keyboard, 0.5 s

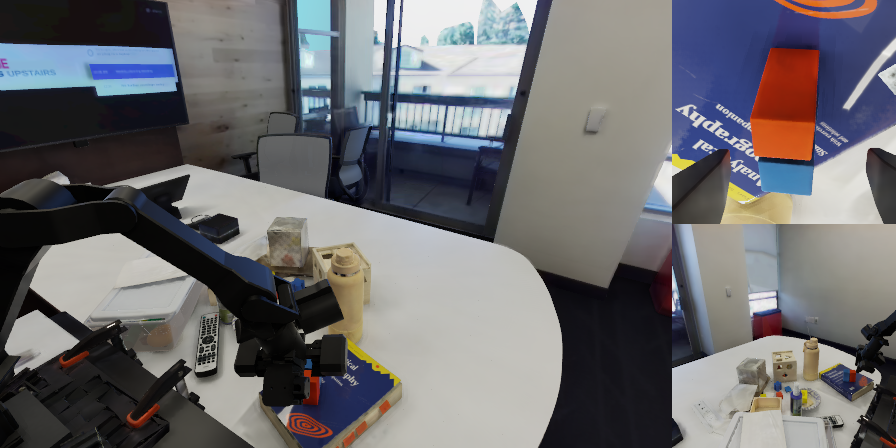R -65 501 422, 17 93 33, -98 14 11, 52. Camera 644, 0 43 90, 100 1 0

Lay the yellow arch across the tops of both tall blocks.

> a55 r26 w93 k9 q33 l4 x5
